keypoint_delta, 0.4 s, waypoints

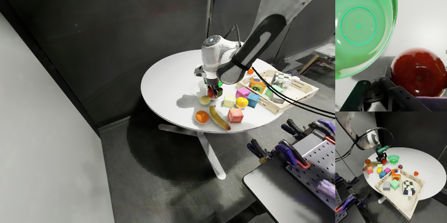R 228 533 659, 21 95 22, 40 12 -91, 73. Camera 568, -6 71 70, 100 9 0

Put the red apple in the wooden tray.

R531398495521507460479497528
